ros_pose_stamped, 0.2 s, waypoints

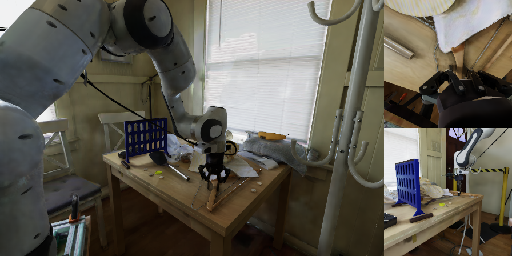R 564 249 14, -1 -1 -100, 76 -65 -1, 37. Camera 168 -375 443, 41 88 -23, 91 -42 1
pose: {position: {x: 0.5640, y: 0.2491, z: 0.0137}, orientation: {x: -0.908, y: -0.420, z: 0.007, w: 0.000}}
gripper: {position: 0.0371}

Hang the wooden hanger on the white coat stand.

pose: {position: {x: 0.5679, y: 0.2473, z: 0.0118}, orientation: {x: -0.902, y: -0.431, z: -0.002, w: 0.001}}
gripper: {position: 0.0003}
